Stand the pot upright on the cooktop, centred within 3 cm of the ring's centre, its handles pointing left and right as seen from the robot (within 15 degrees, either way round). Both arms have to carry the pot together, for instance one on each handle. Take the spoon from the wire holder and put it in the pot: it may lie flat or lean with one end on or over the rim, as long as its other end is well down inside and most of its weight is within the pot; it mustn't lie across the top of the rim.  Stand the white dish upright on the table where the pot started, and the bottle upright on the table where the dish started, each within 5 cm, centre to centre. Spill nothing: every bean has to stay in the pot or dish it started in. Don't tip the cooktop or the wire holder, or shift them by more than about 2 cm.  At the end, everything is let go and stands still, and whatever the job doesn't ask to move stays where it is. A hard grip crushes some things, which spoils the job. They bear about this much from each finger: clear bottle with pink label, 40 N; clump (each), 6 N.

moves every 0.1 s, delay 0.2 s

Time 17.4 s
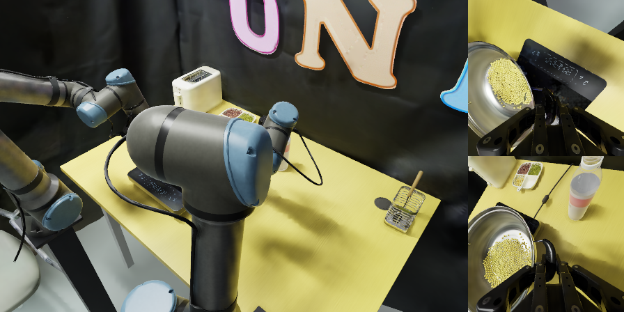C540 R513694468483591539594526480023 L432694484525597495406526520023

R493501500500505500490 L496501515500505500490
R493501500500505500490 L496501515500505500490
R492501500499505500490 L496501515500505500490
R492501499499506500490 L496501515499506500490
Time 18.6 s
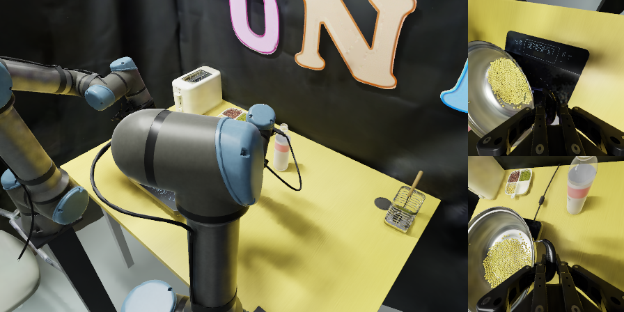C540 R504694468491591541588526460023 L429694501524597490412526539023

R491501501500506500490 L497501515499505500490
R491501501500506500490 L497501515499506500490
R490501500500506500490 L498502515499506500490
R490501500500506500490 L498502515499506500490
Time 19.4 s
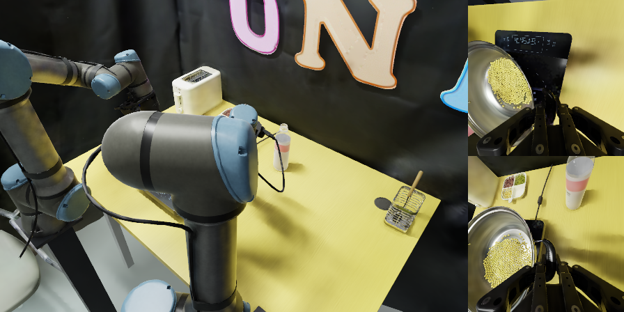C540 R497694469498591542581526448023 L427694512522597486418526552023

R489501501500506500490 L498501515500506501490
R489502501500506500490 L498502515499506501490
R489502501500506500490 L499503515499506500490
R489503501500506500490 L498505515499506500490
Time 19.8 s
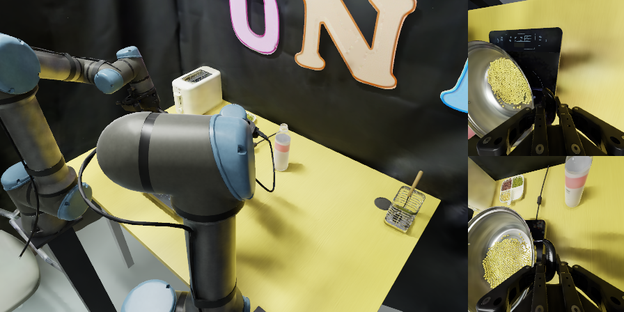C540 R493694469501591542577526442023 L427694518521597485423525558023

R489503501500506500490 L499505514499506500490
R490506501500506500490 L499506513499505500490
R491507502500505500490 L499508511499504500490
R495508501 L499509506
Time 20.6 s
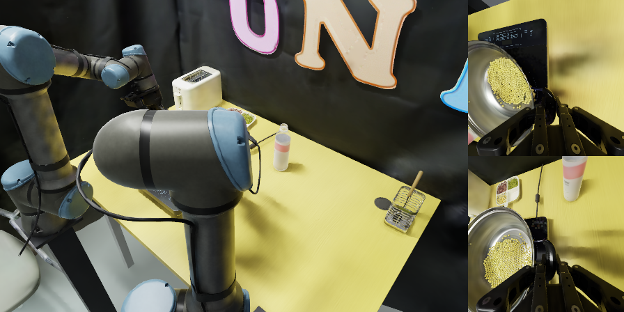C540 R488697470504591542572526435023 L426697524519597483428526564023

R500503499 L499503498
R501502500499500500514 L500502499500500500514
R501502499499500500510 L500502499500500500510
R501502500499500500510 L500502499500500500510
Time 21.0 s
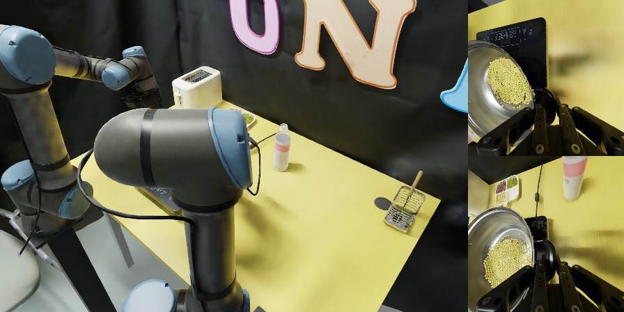C540 R488698470504591542572526435023 L426698524519597483428526564023

R501502499 L500501499500500500505
R500498498 L499497499
R500494497 L499493501
R500489494 L498488502
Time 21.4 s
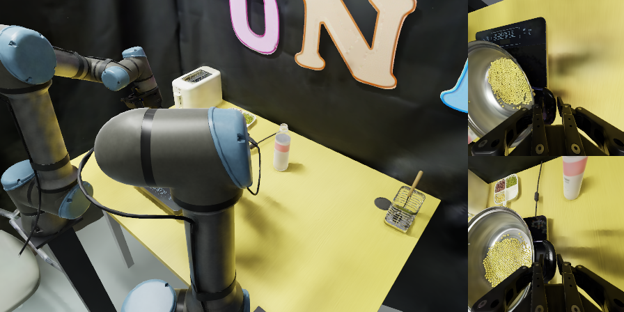C540 R488698470504591541572526435032 L426698524519597483428526564033

R499486493 L497484504
R499484493 L497482504
R499485493 L497483504
R500485493 L497483504
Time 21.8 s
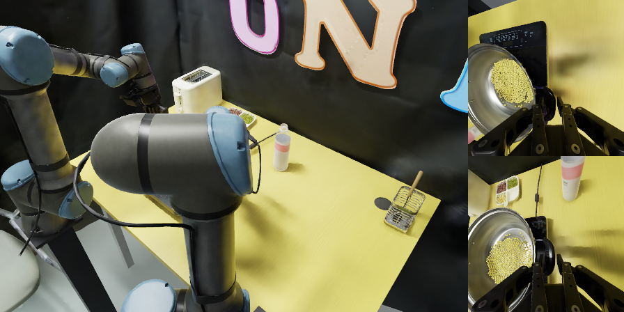C540 R488694468504591541572526435032 L425694525519597483428526564033

R499484493 L496483504
R499484493 L496482504
R499484494 L496483504
R500485494501500499507 L497484504500500500540
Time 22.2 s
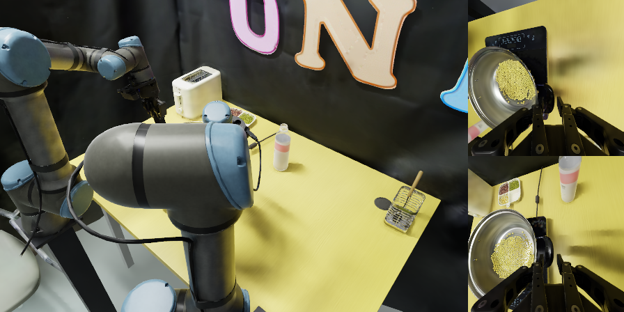C540 R487688465504591541572526435032 L424687526520597483428526564033

R500486495501500499507 L497485504500500500540
R500491496500500500507 L498490503500500500540
R500496498 L499495502501500500540
L500499501501500500530
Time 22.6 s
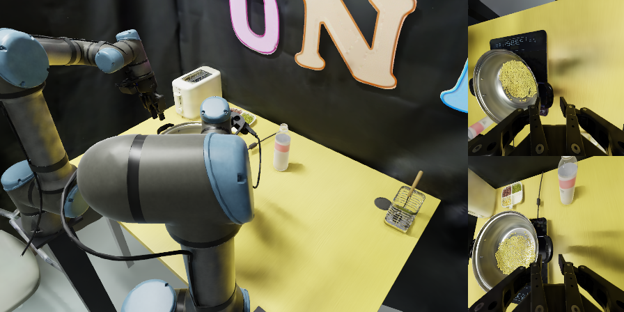C540 R487684463505591542572526435039 L423683527519596482428526564057

L500499501501500500519
L499499500500500500507
hold
hold
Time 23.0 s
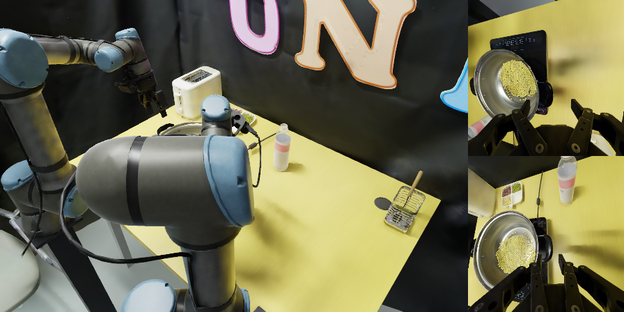C540 R487684463504591541572526435039 L423683527520597483428526564087

hold
hold
L490497506
L463490518
L430481529
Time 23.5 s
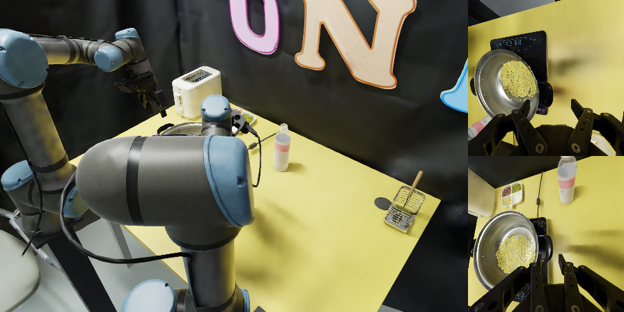C540 R487684463504591541572526435039 L423683527520597483428526564087

L408474532
L411475524
L435482513
L469492504
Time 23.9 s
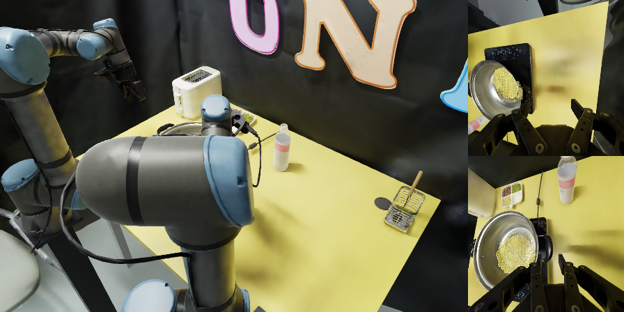C540 R487684463504591541572526435039 L395675538520597483428526564087

L492498501
hold
hold
hold
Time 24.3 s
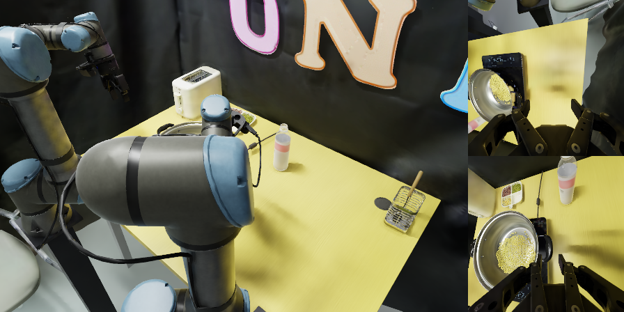C540 R487684463504591541572526435039 L387673539520597483428526564087

hold
R505499504
R521495513501500498500
R547491525502500497500
R576488535502500495500
R605487539502501493500
R631488535502501491500
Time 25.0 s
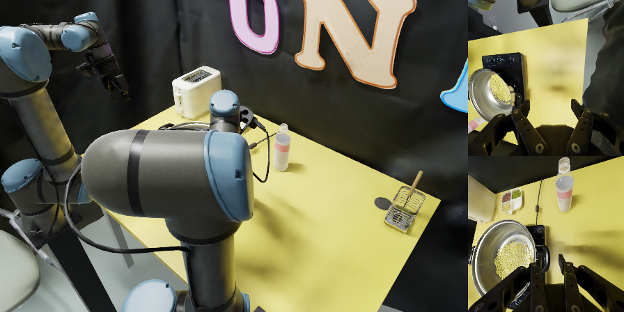C540 R501680470507590543572525436039 L387673539520597483428526564087

R655492524502501490500
R606497511501500494500
R615501498501500493500
R632504483501501492500
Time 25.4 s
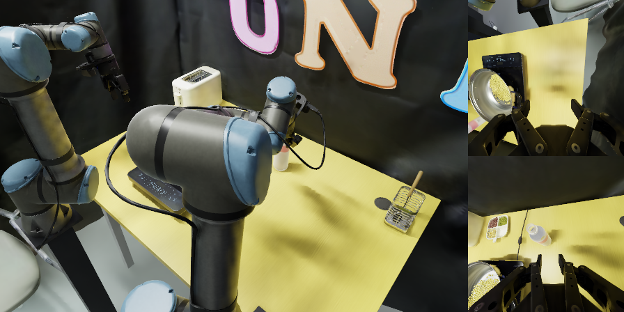C540 R551676479518587545574518435039 L387673539520597483428526564087

R621503484501501492500
R616508470499501492500
R619511456499500492500
R609509459499501493500
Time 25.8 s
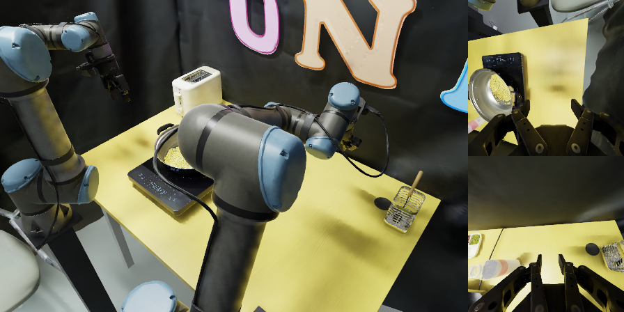C540 R595677471527585546575511435039 L387673539520597483428526564087

R592512455499501494500
R583512452498501494500
R598513439498501493500
R558511459498501496500
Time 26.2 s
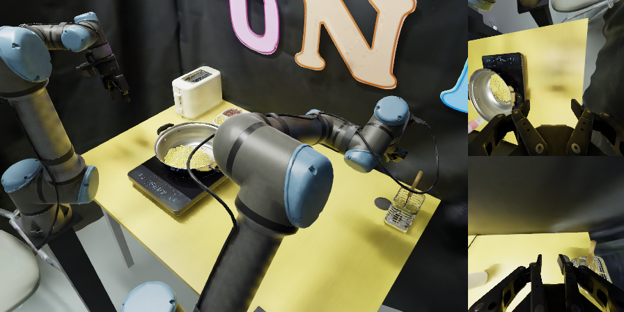C540 R628680455535583544575504434039 L387673539520597483428526564087

R525507481
R506504495
R501502500
R500502500
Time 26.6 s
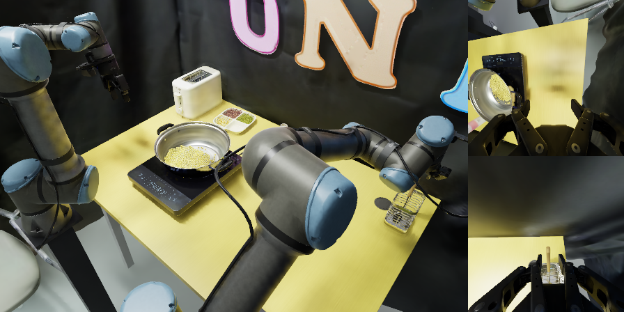C540 R642682444538582543575500433039 L387673539520597483428526564087

R500503500
R500503500
R500502500
hold
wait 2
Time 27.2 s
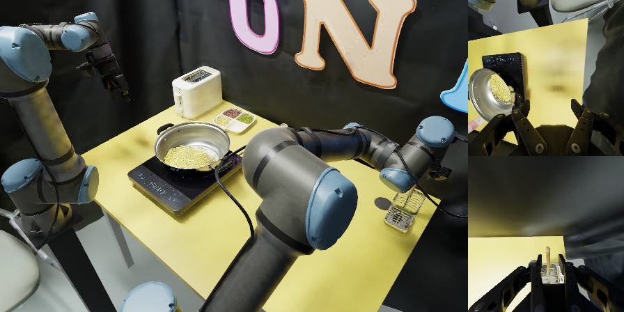C540 R642682444538582542575500433039 L387673539520597483428526564087

R500502501500499500488
R500504501500499500488
R500508503500498500489
R500510504
R501513505
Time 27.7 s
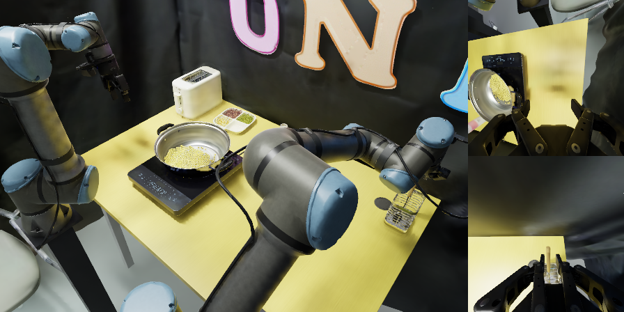C540 R642684445538582543575500434028 L387673539520597483428526564087

R502512506
R503512506
R504511507
R505510507
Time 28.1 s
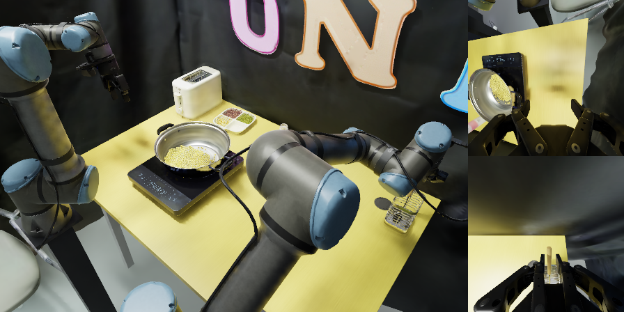C540 R643688446537582543576500435028 L387673539520597483428526564087

R505510507
R503507505
R502505504
R501502502501499500472
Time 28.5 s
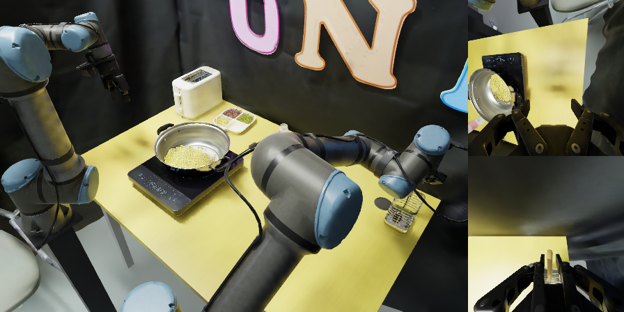C540 R645692448537582543576500435028 L387673539520597483428526564087

R501501502500499500472
R500500501500499500473
R500500500500500500488
R499500500500500500488
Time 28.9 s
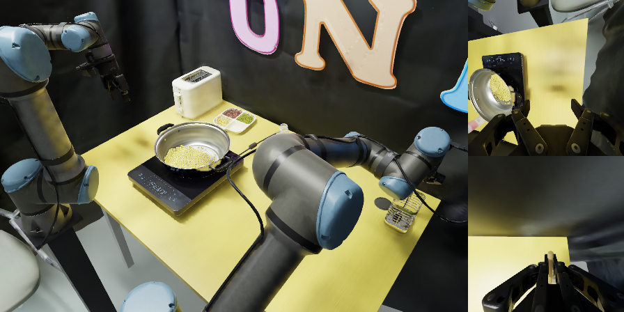C540 R645692449537582543576500435011 L387673539520597483428526564087

R499500500500500500488
R500497500
R500495501
R501489502
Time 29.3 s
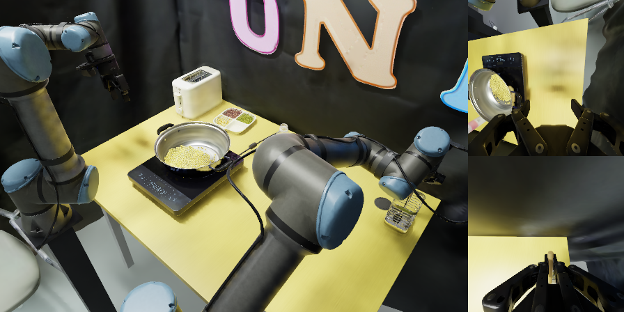C540 R645693449537582543576500435011 L387673539520597483428526564087

R501484502
R502481502
R502481502
R502481502
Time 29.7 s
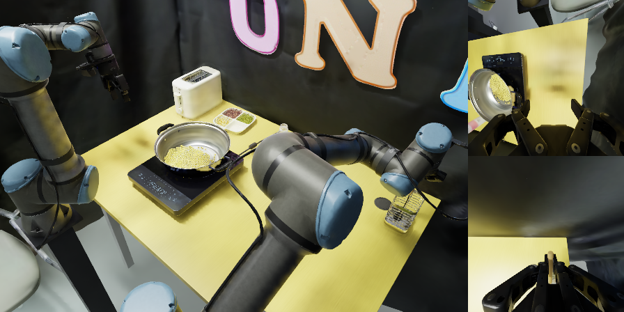C540 R645689449536583543576500435011 L387673539520597483428526564087

R501481502
R501481502
R502481502
R502481502
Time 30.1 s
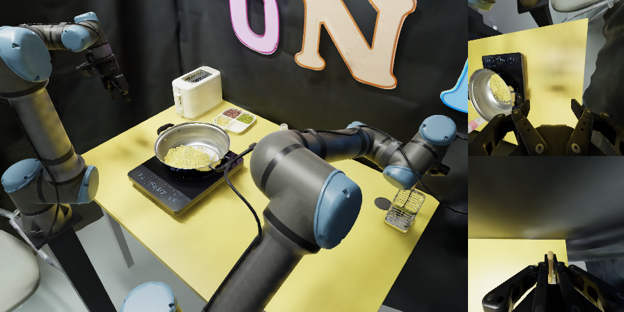C540 R646684450536583543576500435011 L387673539520597483428526564087

R502481502
R501480502
R501480502
R501481502
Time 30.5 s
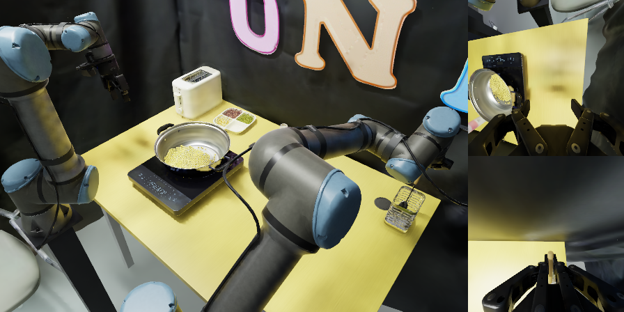C540 R646677450536583543576500435011 L387673539520597483428526564087

R502481502
R502481502
R502480502
R501481502
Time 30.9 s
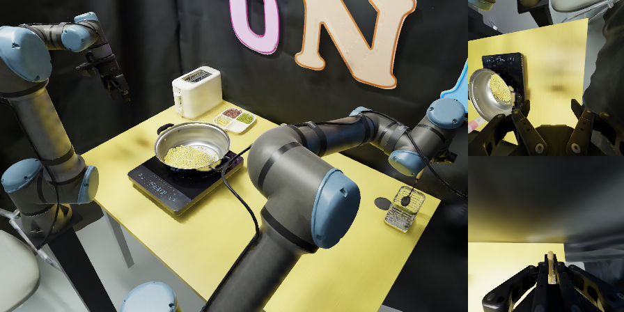C540 R647672451536583543576500435011 L387673539520597483428526564087

R501481502
R501485502
R501487502
R501492501
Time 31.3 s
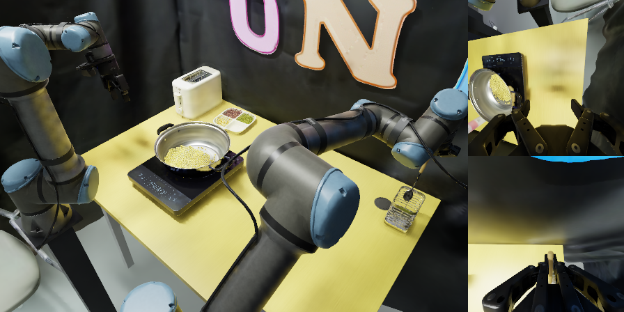C540 R647667451536583543576500435011 L387673539520597483428526564087

R500495501
R500497500
R500497500
R500497500
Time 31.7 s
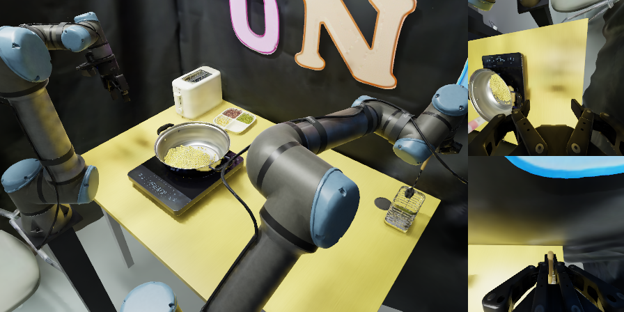C540 R647666452536582543576500435011 L387673539520597483428526564087

R500497500
R500498500
hold
hold
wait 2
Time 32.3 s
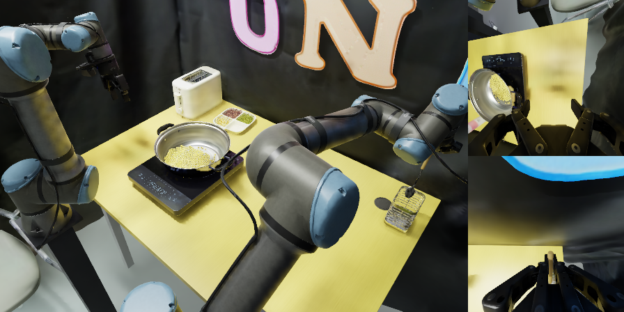C540 R647665452537582543576500435011 L387673539520597483428526564087

R498500502
R491500508501501502490
R481500516501503505490
R470501525502504508490
R459502532501506510490
R450503538501507511490
R440503542501508513490
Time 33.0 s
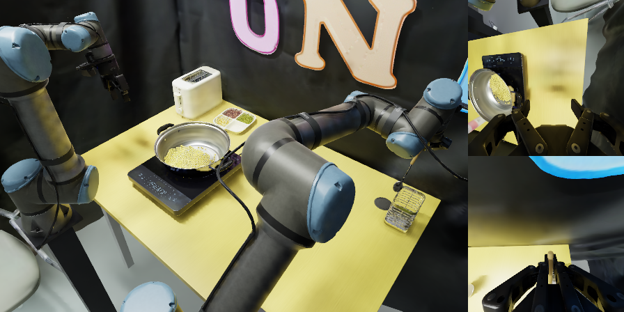C540 R638665459532584544573507432011 L387673539520597483428526564087

R432503544500509515490
R424502545499510517490
R417502544498512517490
R411503541497513517490
